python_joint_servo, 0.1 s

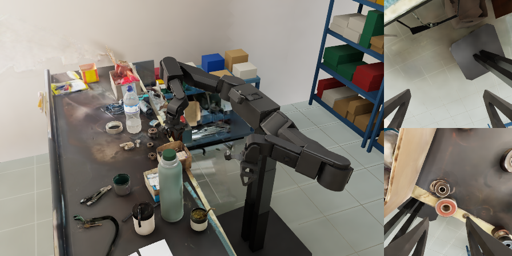R joints -103 45 107 -129 -110 -55 63, 461 -173 55, 10 5 -99, 43 -90 0, 49. L joints 144 -84 -130 145 103 28 -87, 333 295 126, 11 -7 -99, -52 -85 0, 99. Torso joints 13. Base. Camera 1031 1238 1156, -36 -74 -56, -90 43 0
right.servo_j([-1.795, 0.785, 1.865, -2.251, -1.911, -0.967, 1.097])
right.gripper.move(0.049)
left.servo_j([2.519, -1.464, -2.266, 2.531, 1.789, 0.493, -1.515])
left.gripper.move(0.099)
torso.move(0.013)
base.move(0.000, 0.000, 0.000)

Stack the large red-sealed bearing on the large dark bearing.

right.servo_j([-1.790, 0.783, 1.865, -2.252, -1.911, -0.968, 1.086])
right.gripper.move(0.050)
